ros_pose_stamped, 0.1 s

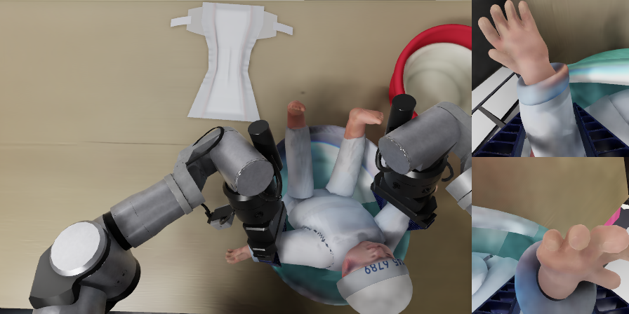R 315 -327 144, -38 -22 -90, -63 -65 43, 63. L 243 -80 153, -58 -29 -76, 81 -26 -52, 61. Camera 321 9 970, 14 1 -99, 1 -100 -1
right_pose: {position: {x: 0.3150, y: -0.3267, z: 0.1436}, orientation: {x: 0.898, y: -0.377, z: -0.137, w: 0.182}}
right_gripper: {position: 0.0627}
left_pose: {position: {x: 0.2429, y: -0.0798, z: 0.1534}, orientation: {x: -0.719, y: -0.603, z: 0.335, w: 0.082}}
left_gripper: {position: 0.0609}

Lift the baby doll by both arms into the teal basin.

right_pose: {position: {x: 0.3151, y: -0.3265, z: 0.1389}, orientation: {x: 0.895, y: -0.378, z: -0.139, w: 0.191}}
right_gripper: {position: 0.0220}
left_pose: {position: {x: 0.2478, y: -0.0823, z: 0.1477}, orientation: {x: -0.718, y: -0.602, z: 0.340, w: 0.082}}
left_gripper: {position: 0.0188}
